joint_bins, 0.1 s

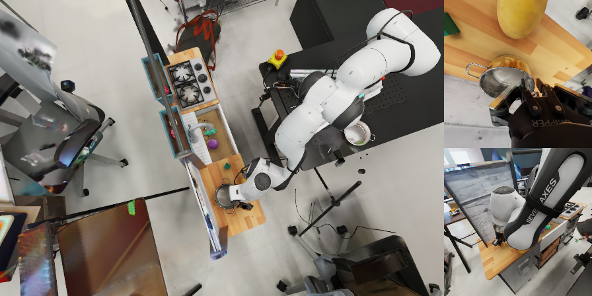R joints 19 79 9 -71 -30 170 17, 674 375 48, 32 20 -93, -51 86 0, 37. Camera 733 306 1244, -6 -19 -98, -96 29 0

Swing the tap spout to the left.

128 117 127 116 127 130 131 103
